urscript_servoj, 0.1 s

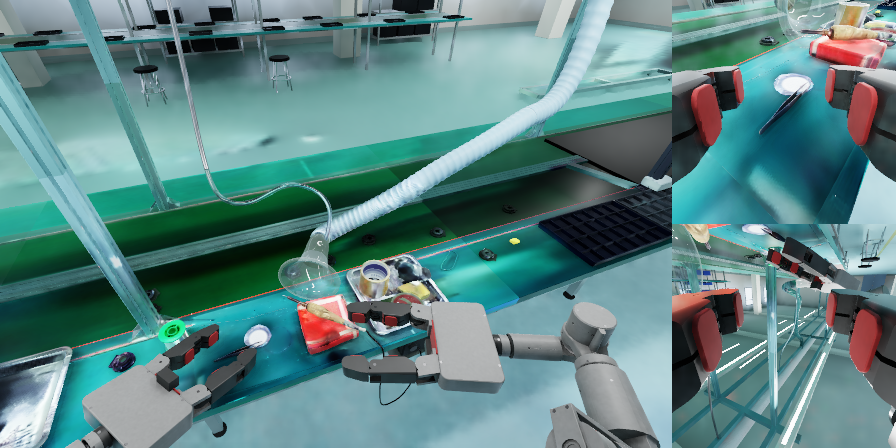R joints 132 -101 125 50 53 -101 -98, 513 -31 160, 10 99 -8, -99 10 1, 106. L joints -50 -67 110 -109 24 -6 -28, 560 267 47, 80 -49 -35, -54 -84 -4, 106. Torso joints 592. Base. Camera 134 -1 789, 77 0 -63, 0 -100 -1
servoj([2.3063, -1.7663, 2.1880, 0.8647, 0.9330, -1.7669, -1.7100]) # right
rq_move(0) # right
servoj([-0.8710, -1.1638, 1.9180, -1.9054, 0.4245, -0.1100, -0.4855]) # left
rq_move(0) # left
set_torso([0.592])
set_base([0.000, 0.000, 0.0000])

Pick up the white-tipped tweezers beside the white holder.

servoj([-0.8694, -1.1742, 1.9160, -1.9038, 0.4275, -0.1094, -0.4810]) # left
set_base([0.000, 0.000, 0.0005])
